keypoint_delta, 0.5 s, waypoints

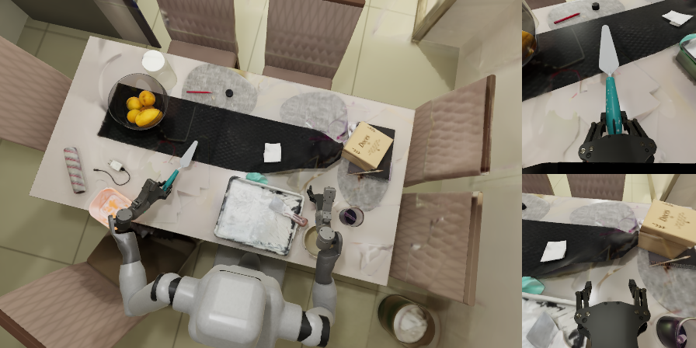R 258 1196 133, 8 59 80, 100 -2 -8, 72. L -442 1276 159, 43 65 63, 83 -1 -55, 29. Camera 1354, 0 99 16, 100 0 0

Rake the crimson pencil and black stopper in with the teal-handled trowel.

L517474524467507516517503486
